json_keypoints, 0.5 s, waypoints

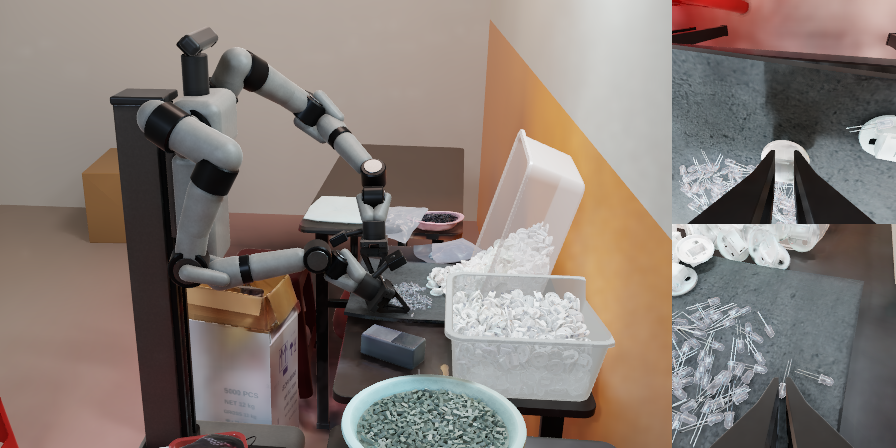R 476 -108 23, 80 20 -57, 24 -97 -1, 4. L 401 29 47, 5 -19 -98, -1 98 -19, 12. Camera 471 -1757 830, -9 94 -34, 100 9 0
{"right": {"points": [380.1, -132.5, 91.2, 472.9, -96.4, 23.3, 478.7, -119.8, 23.0]}, "left": {"points": [395.3, 52.3, 164.4, 400.8, 44.5, 43.7, 401.2, 13.6, 49.9]}}

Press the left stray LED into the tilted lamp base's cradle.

{"right": {"points": [379.6, -132.0, 91.0, 472.1, -98.3, 21.6, 476.8, -117.8, 21.3]}, "left": {"points": [386.9, 53.5, 146.0, 394.0, 44.4, 25.7, 392.5, 16.5, 31.1]}}
